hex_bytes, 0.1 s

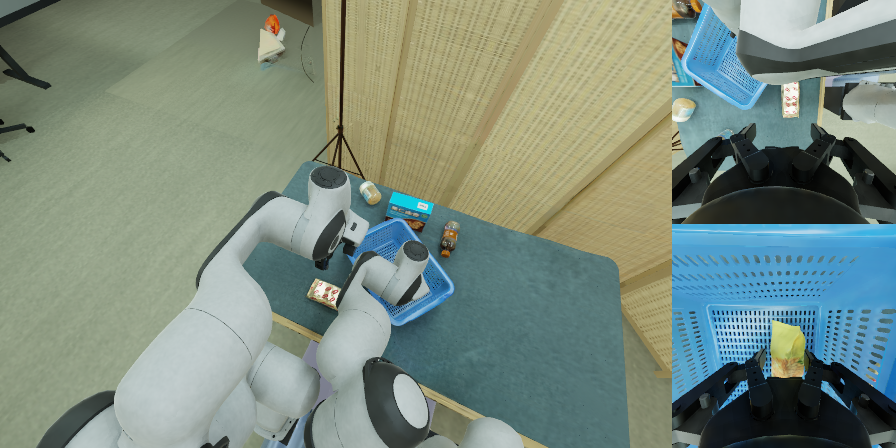R 216 1016 346, 1 100 1, -88 1 -48, 56. L -12 739 360, 0 100 0, -43 0 -90, 85. Camera 1055, 0 85 53, 100 0 0

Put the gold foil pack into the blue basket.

80080080080080080056C800800800800800800001
